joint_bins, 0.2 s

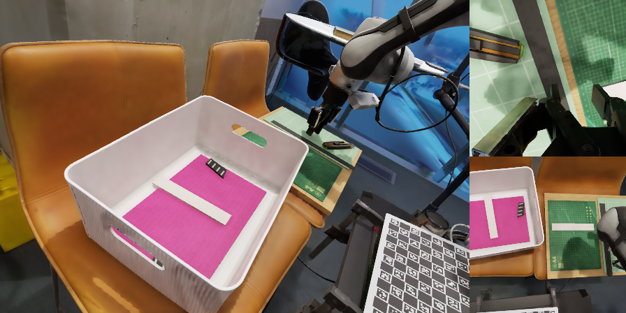R joints -30 44 -2 -99 4 145 -19, 569 -344 83, 2 2 -100, 28 96 3, 41. Camera 455 442 440, 33 -73 -60, -77 -57 27

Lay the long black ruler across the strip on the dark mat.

122 131 131 132 125 126 110 123
